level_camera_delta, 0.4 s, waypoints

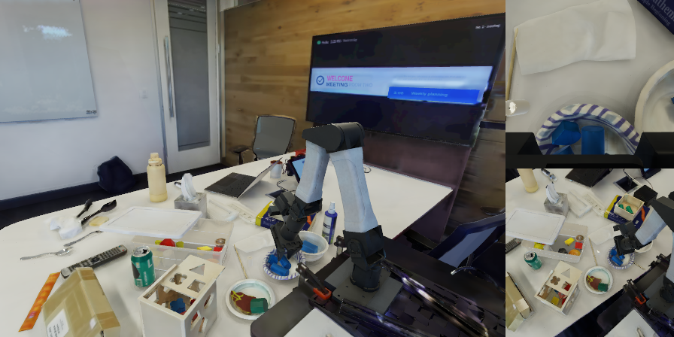R 133 598 753, -21 89 40, 93 6 36, 35. Camera 649, 1 33 94, 100 -3 0

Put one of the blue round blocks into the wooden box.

R503521499502501503502
